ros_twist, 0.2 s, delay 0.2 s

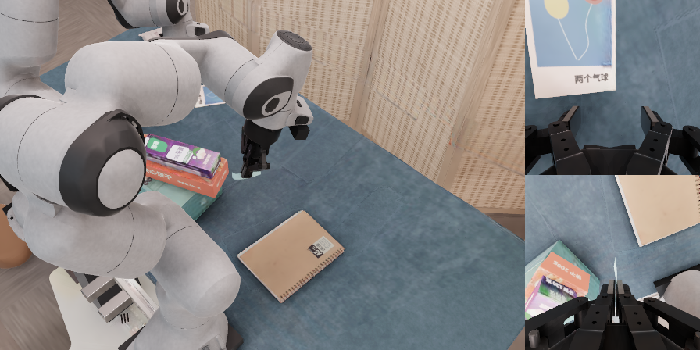R 269 -134 236, -27 11 -96, -46 -89 3, 1. L 458 325 49, -23 -36 -91, -49 -76 42, 62. Camera -227 -674 1131, 44 44 -78, 71 -70 1

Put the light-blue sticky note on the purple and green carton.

right_twist: {linear: {x: -0.063, y: 0.249, z: -0.026}, angular: {x: -0.01, y: 0.00, z: 0.24}}
right_gripper: {position: 0.000}
left_twist: {linear: {x: 0.000, y: 0.000, z: 0.000}, angular: {x: 0.00, y: 0.00, z: 0.00}}
left_gripper: {position: 0.062}
